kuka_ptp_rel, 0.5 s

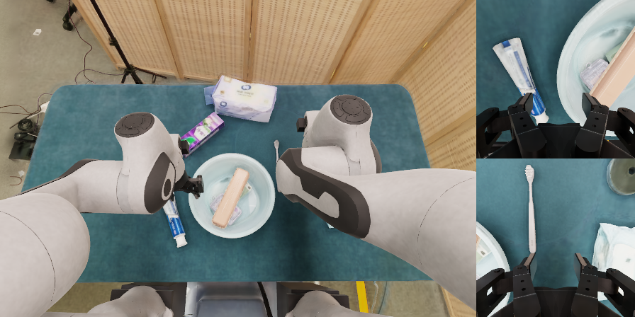R joints 6 -8 1 -156 -1 149 -40, 399 -205 143, 2 0 -100, 4 -100 0, 47. L joints 0 -14 -18 -162 -19 140 -52, 312 137 131, -16 -10 -98, 11 -99 8, 62. Camera 144 -17 859, 36 1 -93, 3 -100 0

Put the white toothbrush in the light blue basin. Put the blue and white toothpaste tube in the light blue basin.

R: PTP_REL {A1 1.58, A2 10.45, A3 1.06, A4 5.58, A5 -1.30, A6 4.76, A7 3.66}
R: GRIP(36.4)
L: PTP_REL {A1 4.35, A2 2.13, A3 5.63, A4 -2.53, A5 -4.22, A6 1.37, A7 2.16}
L: GRIP(62.2)
